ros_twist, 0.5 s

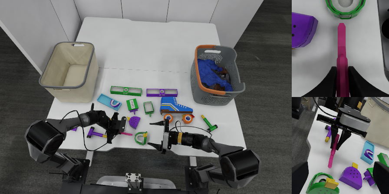R 165 -61 167, 19 93 -31, 91 -5 42, 90. L 202 115 62, 4 -34 -94, -99 10 -7, 14. Camera -98 -29 973, 51 1 -86, 5 -100 2

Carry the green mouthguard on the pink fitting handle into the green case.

right_twist: {linear: {x: 0.000, y: 0.000, z: 0.000}, angular: {x: 0.00, y: 0.00, z: 0.00}}
right_gripper: {position: 0.090}
left_twist: {linear: {x: 0.080, y: 0.050, z: 0.063}, angular: {x: -0.43, y: -0.78, z: 0.67}}
left_gripper: {position: 0.000}
